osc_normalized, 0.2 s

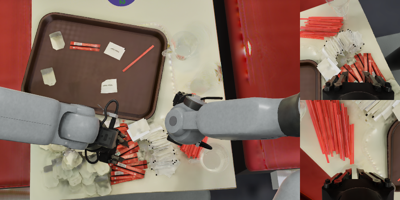R 470 -130 63, 46 -11 -88, 33 94 6, 15. L 289 50 77, -3 -36 -93, -98 19 -5, 35. Camera 115 -34 1260, 27 2 -96, 8 -100 0

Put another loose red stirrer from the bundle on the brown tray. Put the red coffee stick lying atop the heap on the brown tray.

[-0.019, -0.033, -0.024, -0.028, -0.007, 0.021, 0.65, -0.057, -0.031, -0.024, 0.002, -0.005, -0.004, 0.22]
